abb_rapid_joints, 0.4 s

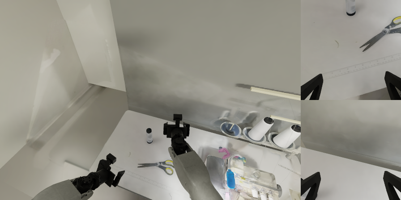R joints -3 1 20 87 -9 -22 -26, 657 -68 276, 91 -8 -40, -8 -100 2, 89. L joints 10 63 -59 -100 51 7 -6, 456 256 172, 61 -42 -67, -57 -82 -1, 88. Torso joints -122. Base. Camera 155 60 975, 71 2 -71, 0 -100 -2
T_ROB_R: MoveAbsJ [-2.5,0.6,19.6,87.1,-9.4,-21.7,-25.9], vmax, fine, tool0;
T_ROB_R: g_MoveTo 89.3;
T_ROB_L: MoveAbsJ [10.5,62.8,-59.3,-99.7,51.3,7.0,-5.6], vmax, fine, tool0;
T_ROB_L: g_MoveTo 88.1;
Set_torso [-122.1];
Set_base [0.0,0.0,0.0];

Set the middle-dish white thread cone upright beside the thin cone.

T_ROB_R: MoveAbsJ [-1.4,-1.6,13.5,94.4,-14.0,-24.8,-32.2], vmax, fine, tool0;
T_ROB_R: g_MoveTo 89.8;
T_ROB_L: g_MoveTo 89.4;
